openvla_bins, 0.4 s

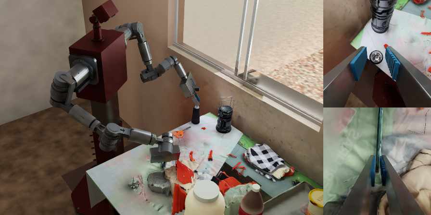R 6 299 1876, -7 56 83, 98 -10 15, 9. L 210 -36 2116, 48 79 39, -23 54 -81, 33. Camera 1324, 0 -83 -56

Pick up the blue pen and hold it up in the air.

127 124 127 128 128 128 14 128 128 128 128 128 128 109
